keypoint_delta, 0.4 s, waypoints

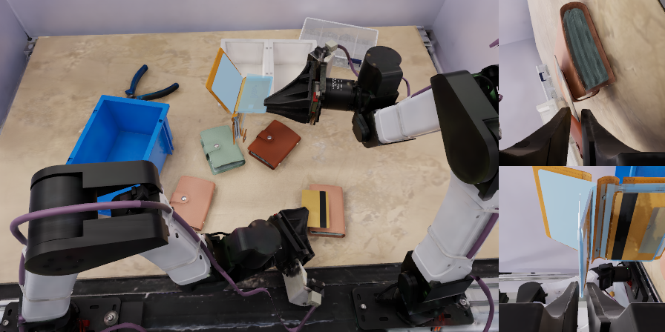R 40 501 446, -99 0 14, 0 100 -2, 6. L 103 664 294, 79 40 46, -36 91 -19, 9. Camera 702, 0 85 53, 100 0 0

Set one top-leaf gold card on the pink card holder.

R500500499500505502500493502 L503504502505495499507481501
